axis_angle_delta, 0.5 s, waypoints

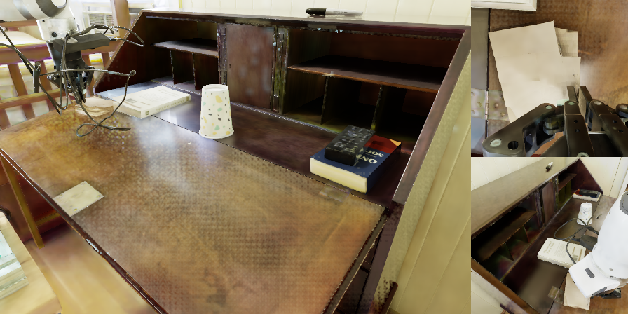R 384 247 32, 4 1 -100, -99 -16 -4, 9. Camera 66 -669 302, 65 59 -48, 68 -74 0

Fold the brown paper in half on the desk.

position: 0.3 0.2 -0.7; rotation: 0.45 -0.81 -0.38 2.6; gripper: 0.0
